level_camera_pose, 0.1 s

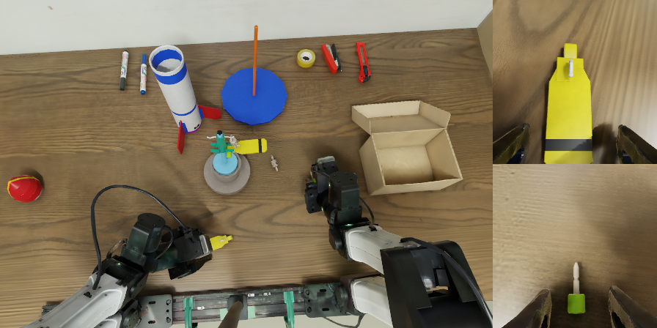R 179 817 248, -16 70 69, 97 -1 24, 36. L -111 820 75, 68 70 22, 31 -1 -95, 53. Camera 835, 0 94 34, 100 0 0
R545704312484570569597499524036 L472705269568570522531499405053

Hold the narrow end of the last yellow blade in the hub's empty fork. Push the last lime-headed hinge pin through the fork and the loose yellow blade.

R545706311484572568597500523035 L472706269567571523533500406054
